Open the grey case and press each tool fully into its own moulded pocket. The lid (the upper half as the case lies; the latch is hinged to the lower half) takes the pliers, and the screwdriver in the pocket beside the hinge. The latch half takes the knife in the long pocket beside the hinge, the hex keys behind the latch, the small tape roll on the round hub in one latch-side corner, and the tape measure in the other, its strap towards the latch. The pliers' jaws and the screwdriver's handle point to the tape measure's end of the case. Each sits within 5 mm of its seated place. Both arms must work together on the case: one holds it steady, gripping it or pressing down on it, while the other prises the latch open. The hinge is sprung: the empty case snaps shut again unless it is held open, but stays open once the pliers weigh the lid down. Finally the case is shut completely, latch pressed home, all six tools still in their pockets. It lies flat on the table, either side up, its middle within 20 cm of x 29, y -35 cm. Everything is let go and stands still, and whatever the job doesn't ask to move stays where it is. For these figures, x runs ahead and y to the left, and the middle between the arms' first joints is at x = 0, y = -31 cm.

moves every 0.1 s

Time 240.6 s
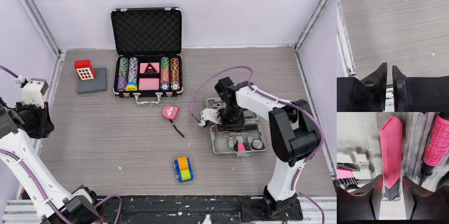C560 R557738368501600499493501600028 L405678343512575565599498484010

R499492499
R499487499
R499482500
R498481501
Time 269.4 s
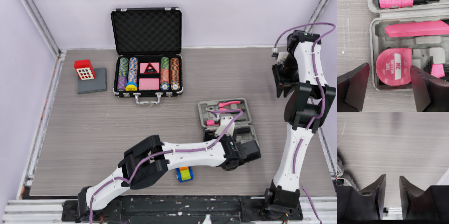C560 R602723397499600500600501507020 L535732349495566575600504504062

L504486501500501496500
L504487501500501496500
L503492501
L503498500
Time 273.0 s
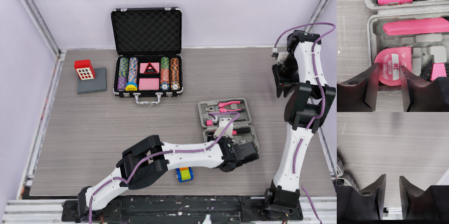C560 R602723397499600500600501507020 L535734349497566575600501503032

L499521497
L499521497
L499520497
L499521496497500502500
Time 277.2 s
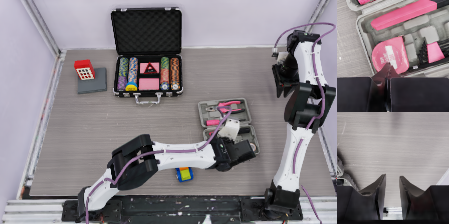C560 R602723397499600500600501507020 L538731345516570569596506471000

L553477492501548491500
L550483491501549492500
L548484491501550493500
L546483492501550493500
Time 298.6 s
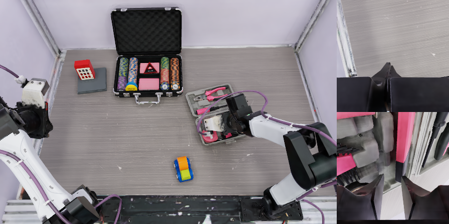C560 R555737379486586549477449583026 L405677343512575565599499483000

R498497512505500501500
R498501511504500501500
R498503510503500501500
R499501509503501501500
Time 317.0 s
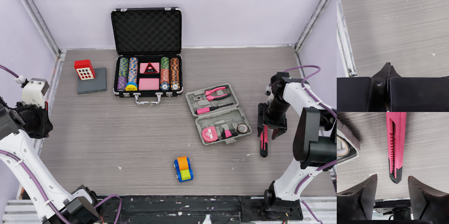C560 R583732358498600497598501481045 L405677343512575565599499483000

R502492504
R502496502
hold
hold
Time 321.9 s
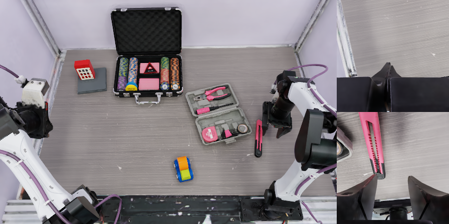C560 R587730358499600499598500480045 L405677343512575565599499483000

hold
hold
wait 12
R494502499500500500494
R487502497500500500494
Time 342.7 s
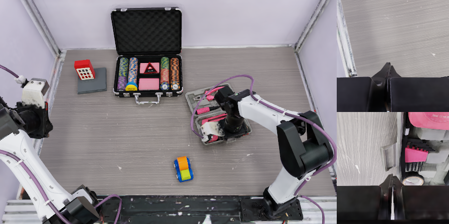C560 R555735357500600495474504597000 L405677343512575565599499483000

R499493503503499500500
R499496502
hold
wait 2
R501505502
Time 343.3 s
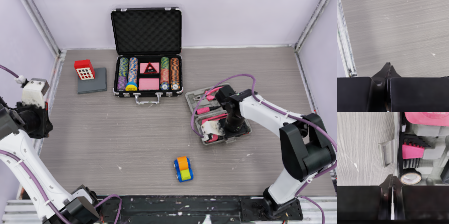C560 R555733358500600498474502597000 L405677343512575565599499483000

R501510502
R501513502
R501515501
R501514499
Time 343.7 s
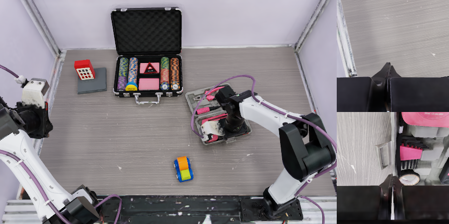C560 R555735359499600499474500597000 L405677343512575565599499483000

R501511499
R500510503
R499509507
R498508510
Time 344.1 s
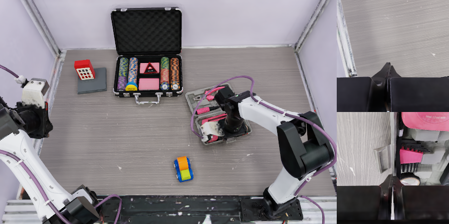C560 R555736359500600498474502596000 L405677343512575565599499483000

R496505515
R495501519
R495500519
R497501515
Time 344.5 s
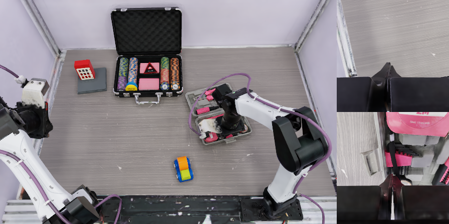C560 R553737363500600498473502596000 L405677343512575565599499483000

R499502510
R501502506
R503501502
R504501499
R505501496
R505501494
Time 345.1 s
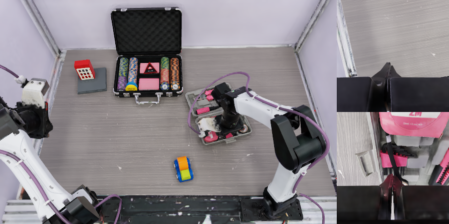C560 R553737363500600498473502596000 L405677343512575565599499483000

R505501494
R504500496
R503499498
R503498498
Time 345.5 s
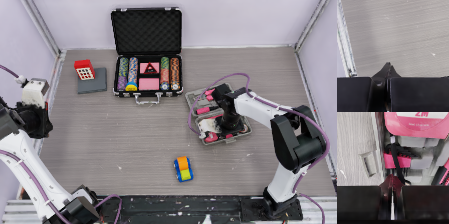C560 R553737363500600498473502596000 L405677343512575565599499483000

R503499498
R503499498
R502500499
R502501499
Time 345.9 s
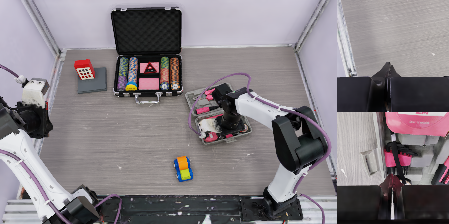C560 R554737362500600498473502596000 L405677343512575565599499483000

R502501499
R502501499
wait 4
R500502499
R500504498
R500506498
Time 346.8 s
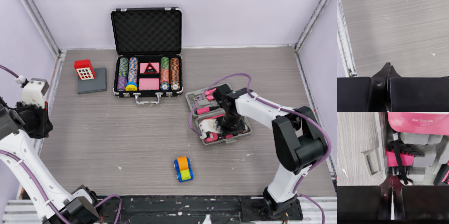C560 R555737362501600497473503596000 L405677343512575565599499483000

R500506499
R498505502
R497503504
R499502499
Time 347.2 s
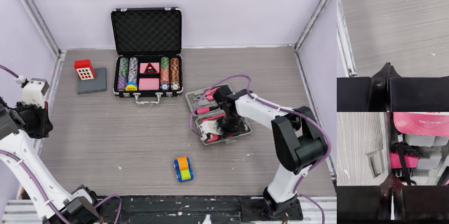C560 R555738361501600497473504596000 L405677343512575565599499483000

R500502493
R502502489
R503500485
R503499482
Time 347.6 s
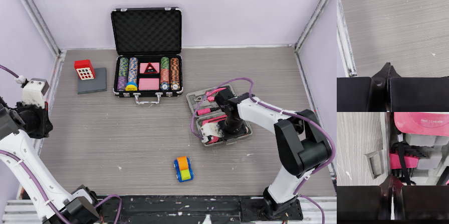C560 R556739359500600499473501596000 L405677343512575565599499483000

R503500481
R503500480
R503501480
R503501479
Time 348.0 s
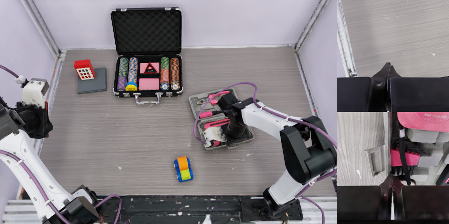C560 R558739355500600500474500596000 L405677343512575565599499483000

R502501479
R502501478
R501501478
R501501482
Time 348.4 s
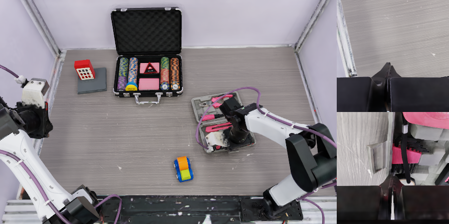C560 R559738350500600501474499596000 L405677343512575565599499483000

R499501487
R498493494
R497485497497499500500
R497470502497503500500
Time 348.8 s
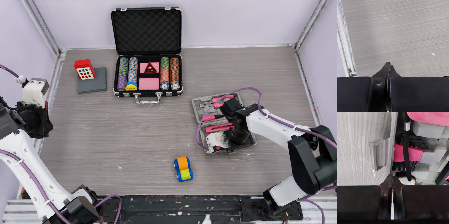C560 R560737349501600499474501596000 L405677343512575565599499483000

R497456507498507500500
R496459526500520501520
R499470538501532502520
R504485545499542501517
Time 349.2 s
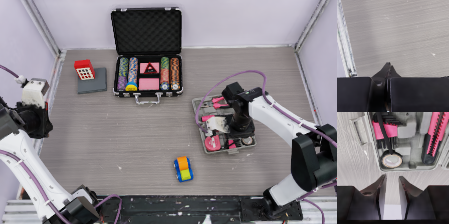C560 R560725357500600501492499600019 L405677343512575565599499483000

R505497546497547501500
R502499548498548501500
R501496550500549502500
R500494551500550502500
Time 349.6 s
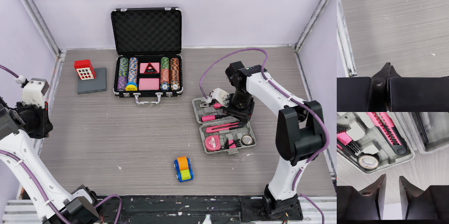C560 R562725373500600499537501593019 L405677343512575565599499483000

R501495550500551502500
R501497549499551502500
R501498547499551502500
R500498546498551502500
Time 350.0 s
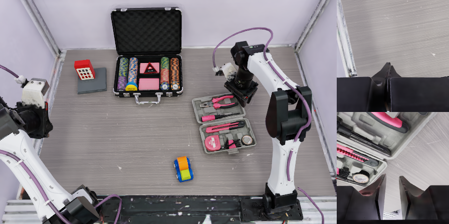C560 R565723390500600502576499565019 L405677343512575565599499483000

R500498546498551502500
R499507535498544502500
R499518523497536502500
R498518506495523501500
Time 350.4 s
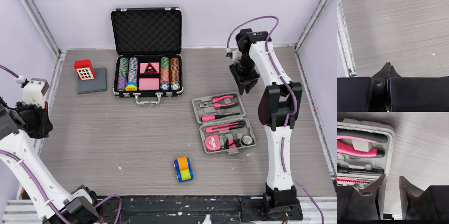C560 R566726402500600502595499530019 L405677343512575565599499483000

R495511503497513501500
R494504505500507501500
R495501505501504501500
R495500506502502501500
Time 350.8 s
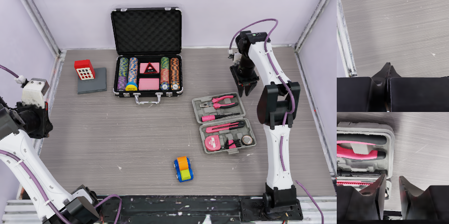C560 R566727401501600498597500523019 L405677343512575565599499483000

R495501507
R496502506
R496503505
R497504503
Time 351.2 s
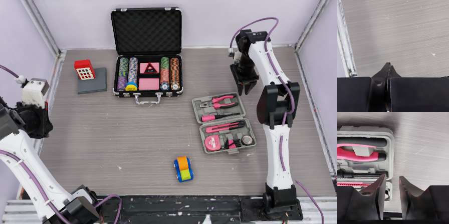C560 R566727403500600500598500521019 L405677343512575565599499483000

R497503502
R498501501
R498500501
hold
R487501493501499500492
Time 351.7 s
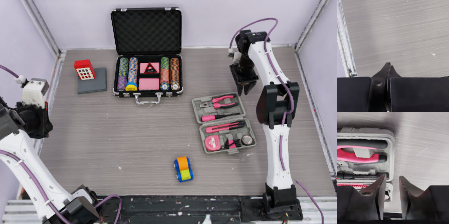C560 R566728403500600500598500521018 L405677343512575565599499483000

R476501485501499500492
R457501471501499500494
R441491465504498501500
R432481464509498502500
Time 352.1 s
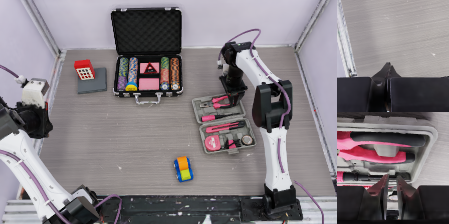C560 R553734392501600493597500524012 L405677343512575565599499483000

R430479465510499502500
R446493474509501502500
R462507482507503502500
R483510491505504501500
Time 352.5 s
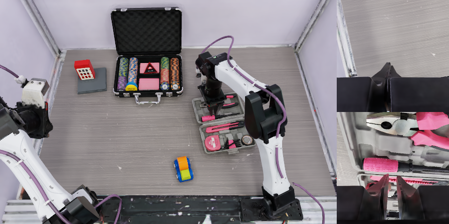C560 R535734382500600498596501529012 L405677343512575565599499483000

R497504499504505501500
R501496504505503501500
R501497505505502501500
R502500504505501501500
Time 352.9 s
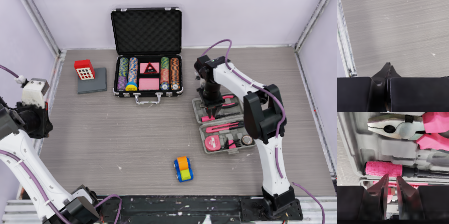C560 R534736381500600498596501526012 L405677343512575565599499483000

R502502503504501501500
R502501503504501501500
R502499503504501500500
R503498502503501500500
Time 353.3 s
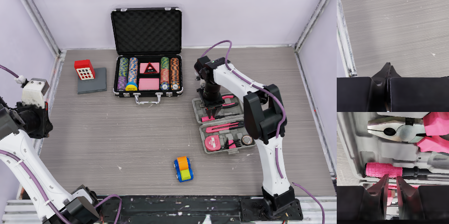C560 R534737382499600499597501526012 L405677343512575565599499483000

R503498502503501500500
R503498502503501500500
R503498502503501500500
R503498502
R503498502
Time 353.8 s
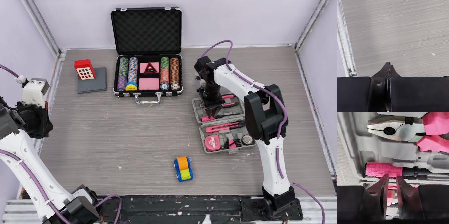C560 R534737382499600501597501526012 L405677343512575565599499483000

R503498502
R503498502
R503498502
R503498502
R502498502
R502498501
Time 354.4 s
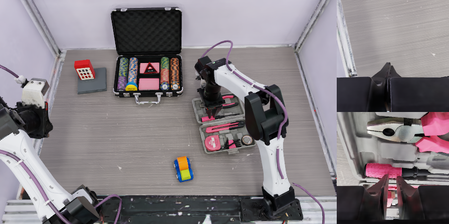C560 R534736382499600502597501525012 L405677343512575565599499483000

R502498500
R502498500
R501498500
hold
R499498498
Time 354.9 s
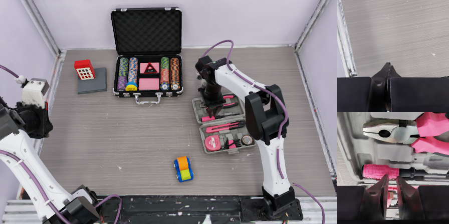C560 R535736383500600502597500525012 L405677343512575565599499483000

R499498498
R499498498
R499499498
R499499498
R499499498
R499499498
R499499498
R499499498
R499500498
R499502498
R499506498
R500510498498500500500
R500513497
R500516498
R500516498
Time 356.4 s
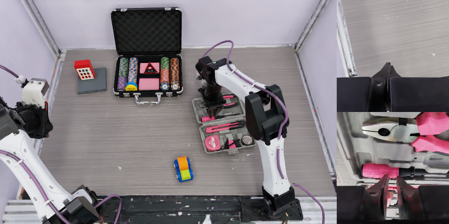C560 R535737382500600502597500525012 L405677343512575565599499483000

R500519498498500499500
R501522498497500498500
R501523498497500498500
R501526497497500498500
R501529497496500498500
R501530497496500498500
R501530497496500498500
R501529497496500499500
R501529496496500499500
R501529497496500498500
R501529497496500498500
R501529497496500498500
R501529497496500498500
R501529497496500498500
R501529496496500498500
R501529497496500498500
R501529496496500498500
R501529497496500498500
R500521497497500499500
R499513498
R499505499499500500500
R498497500
R502481503
R506465505
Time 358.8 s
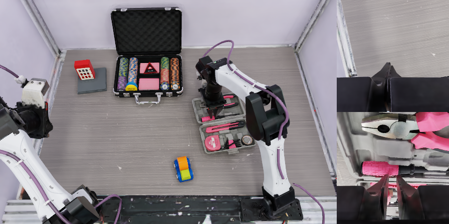C560 R535734382500600502597500525012 L405677343512575565599499483000

R526465521500502501508
R547476533499503500508
R566490540497504499506
R572501542495503498500
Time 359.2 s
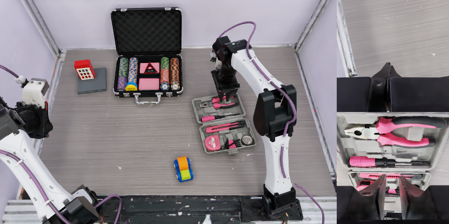C560 R548721394497600508598501518019 L405677343512575565599499483000

R564517536492501498500
R554526528490498498500
R532525513491496498500
R515520502492496498500
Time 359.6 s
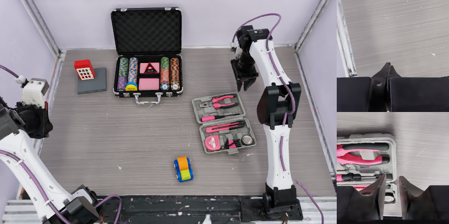C560 R565724405499600505599500514019 L405677343512575565599499483000

R502515494493496499500
R499513497495497499500
R497513500497497500500
R497514501497497500500
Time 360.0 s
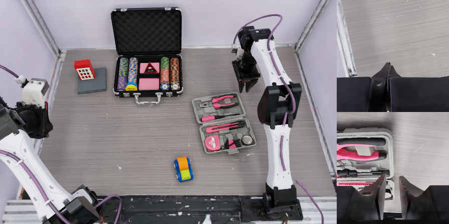C560 R566724404499600503599500516019 L405677343512575565599499483000

R498515501497498500500
R498512501
R498507500
R498500501
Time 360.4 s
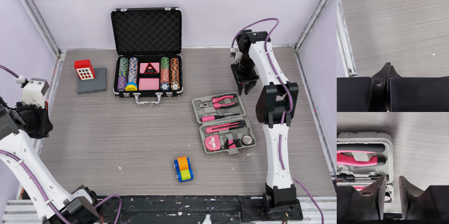C560 R566728404500600499599500517019 L405677343512575565599499483000

R498496501
R498496502
R499496501
R499496501
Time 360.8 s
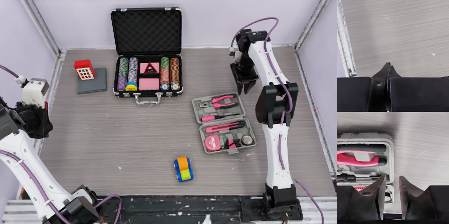C560 R566728404500600500598500518019 L405677343512575565599499483000

R500498500
R500498500
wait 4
R500510499 L515501504500506500500
R499521499 L529502507500512500500
R499528499 L553504513500521500500
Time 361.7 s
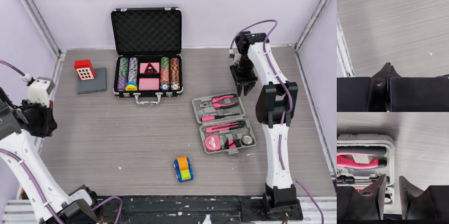C560 R566732403500600497598501518019 L411677344518575564597498475000

R499527502 L567506515500526500500
R498518507505500500500 L573507519500527500500
R498513508506500500500 L572507521500525501500
R499505507506500500500 L569509527500520501500
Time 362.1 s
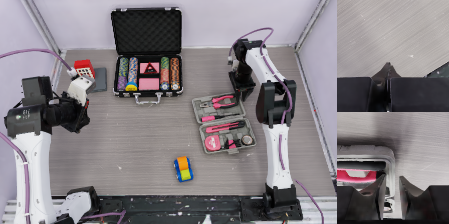C560 R566738402500600496598501518019 L436679348540575552581498442000

R499503507505500500500 L568511532500516501500
R499503507504500500500 L565513538501509501500
R499503506504500500500 L563512541502505501500
R499503503 L562510545504500500500
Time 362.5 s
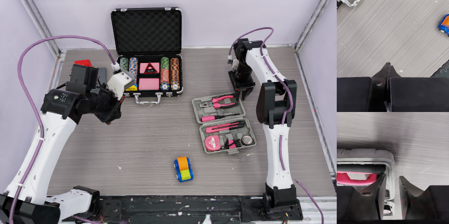C560 R566739403500600499598501518019 L458685356548578540569495427000

R499503502 L561508548505497499500
R498501500501500500480 L562503551507495498500
R498498500501500500480 L564499552508495497500
R498497500501500500489 L566500550507499495540
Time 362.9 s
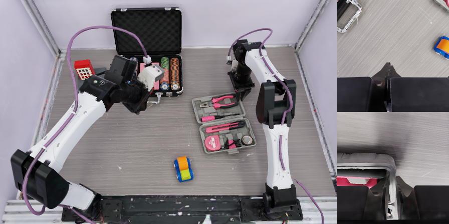C560 R565740403500600499598501518009 L477691367548579538567495426004

R498497499501500500492 L567503547505504493540
R499492499510500501491 L564505539503510491540
R499488499519500503491 L562505532501515489514
R499483498527500505491 L563504524499521486510
